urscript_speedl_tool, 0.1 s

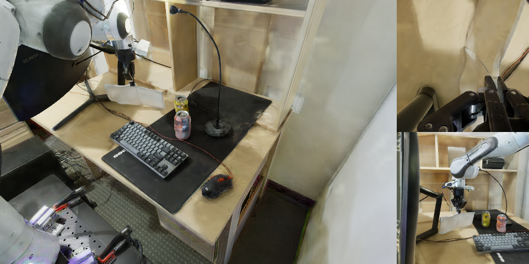R -318 467 909, 0 100 0, 6 0 -100, 9. Camera 627, 0 65 76, 100 1 0

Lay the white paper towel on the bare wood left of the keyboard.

speedl(in_tool([-0.095, 0.034, -0.028, 0.01, 0.01, 0.35]), a=5)
rq_move(255)
